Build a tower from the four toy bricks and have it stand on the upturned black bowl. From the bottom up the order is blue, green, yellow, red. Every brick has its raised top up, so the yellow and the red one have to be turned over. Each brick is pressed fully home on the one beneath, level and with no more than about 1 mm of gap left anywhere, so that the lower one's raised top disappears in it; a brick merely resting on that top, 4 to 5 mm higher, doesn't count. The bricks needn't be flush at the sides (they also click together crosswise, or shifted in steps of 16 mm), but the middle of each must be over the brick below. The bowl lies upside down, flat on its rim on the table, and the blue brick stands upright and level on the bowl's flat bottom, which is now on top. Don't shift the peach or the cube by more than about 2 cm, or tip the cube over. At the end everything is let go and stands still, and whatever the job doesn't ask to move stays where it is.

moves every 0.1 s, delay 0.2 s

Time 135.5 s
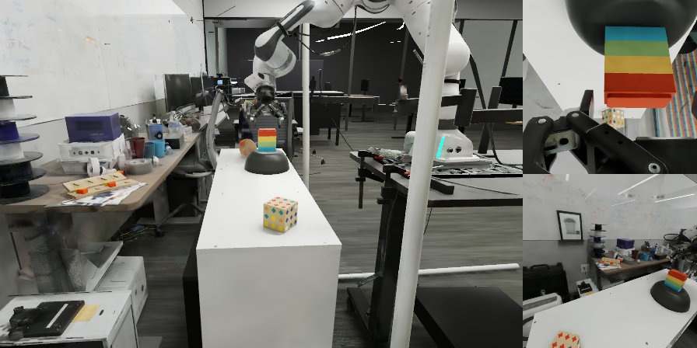C517 R504546530504576435600500507088e597429544

R497477517
R497479516
R496481515
R496482514
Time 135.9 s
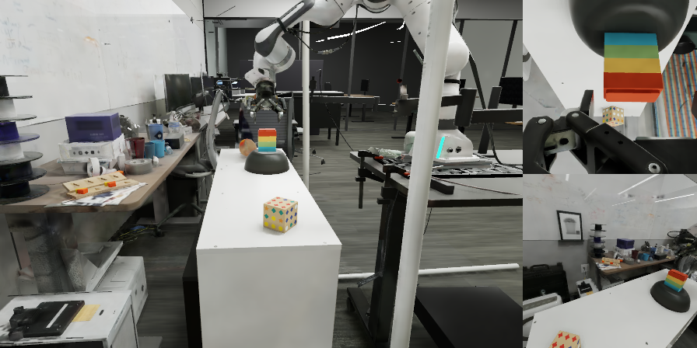C517 R504542536504576435600500506088e598429545

R496483513
R495484512
R495485512
R495485510
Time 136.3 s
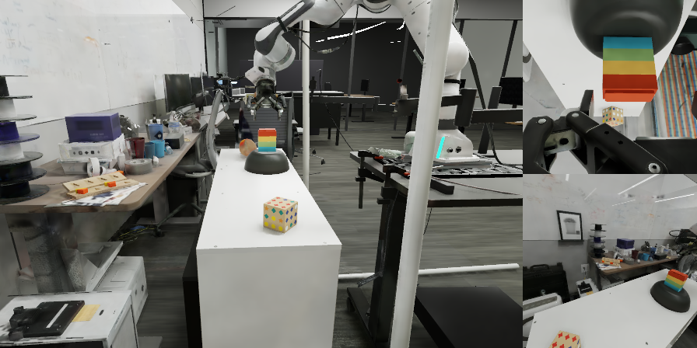C517 R504541539504576436600500506088e598429546

R495486508
R495486506
R495487504
R495487504
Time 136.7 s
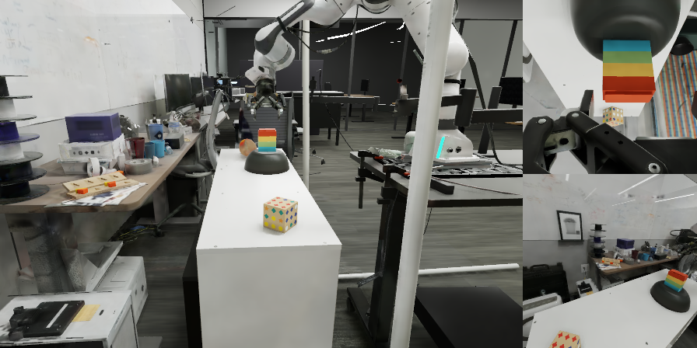C517 R504540541504576436600500506088e598429547

R495487504
R496488504
R497492503
R499496500
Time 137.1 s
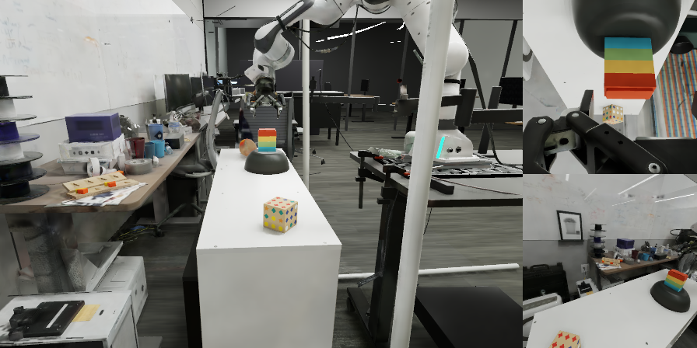C517 R503538542504576435600500506088e598429547

R500500499
R500501497
R500501498
hold
